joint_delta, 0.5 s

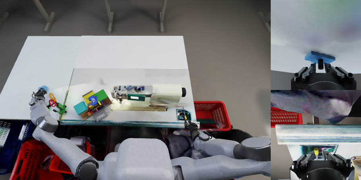R joints -80 -37 -15 132 -74 -29 -14, 348 -395 29, 68 3 -74, -4 100 1, 21. L joints 157 34 -51 -30 21 2 -14, 613 853 27, 74 46 -50, -56 82 -7, 23. Camera 59 -20 1171, 43 3 -90, 2 -100 -2

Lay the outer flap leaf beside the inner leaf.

R500500500500500500500501 L503500499502500501499477
